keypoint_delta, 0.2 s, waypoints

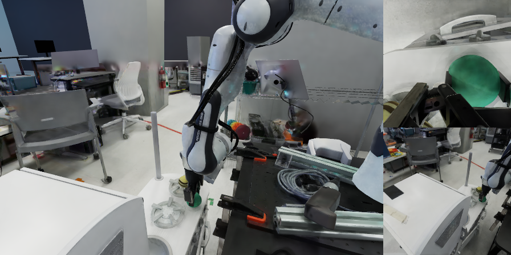R 11 591 648, 1 100 -1, -39 -1 -92, 54. Camera 627, 0 38 92, 100 0 0

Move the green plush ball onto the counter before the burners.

R500505502483499465516500539
